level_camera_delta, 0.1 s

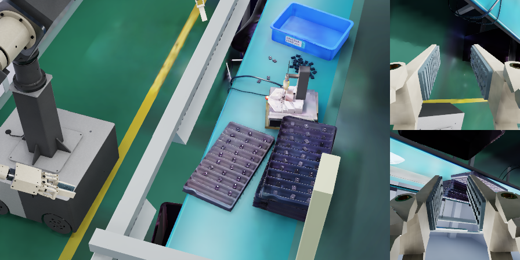R -394 1602 1259, 87 48 5, -17 21 96, 24. L 38 1623 2192, 27 77 -58, -4 -59 -81, 31. Base. Head 0 60. Camera 1761, 0 72 69, 100 0 0

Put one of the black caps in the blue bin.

R528456517525509494501 L500500500500500500499 B500500500
